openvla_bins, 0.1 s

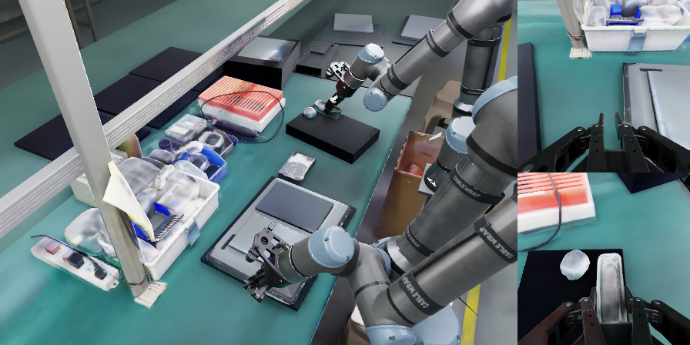R 286 -258 1614, -33 48 81, 65 -50 57, 48. L -18 270 973, -52 44 74, 46 -59 67, 22. Camera 936, -1 -76 -66

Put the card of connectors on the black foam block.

130 121 119 128 128 128 140 128 128 128 128 128 128 65
